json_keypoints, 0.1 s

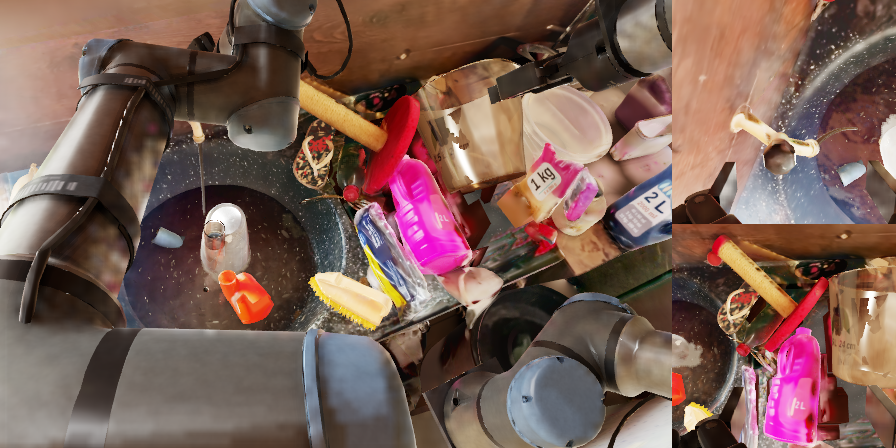R 371 -361 575, 45 -2 -89, -1 -100 2, 80. L 625 -36 364, 37 13 -92, -84 -39 -39, 87. Camera 105 131 982, 35 -37 -86, -42 -88 21
{"right": {"points": [317.6, -357.9, 682.7, 371.8, -310.7, 574.4, 370.6, -410.3, 576.3]}, "left": {"points": [581.1, -52.1, 474.4, 580.7, -56.9, 343.1, 670.0, -15.8, 384.7]}}

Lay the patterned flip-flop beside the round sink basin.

{"right": {"points": [317.6, -357.9, 682.8, 371.7, -310.8, 574.4, 370.4, -410.5, 576.3]}, "left": {"points": [579.6, -55.0, 476.2, 579.3, -59.9, 344.9, 668.9, -18.7, 386.9]}}
